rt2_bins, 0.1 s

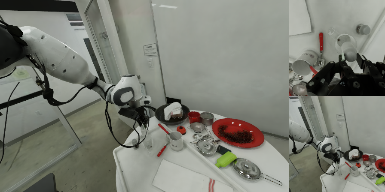R 676 73 189, 2 2 -100, -8 100 2, 30. Camera 358 -394 637, 59 70 -40, 68 -70 -22

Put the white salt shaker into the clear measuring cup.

0 129 128 127 128 128 128 254
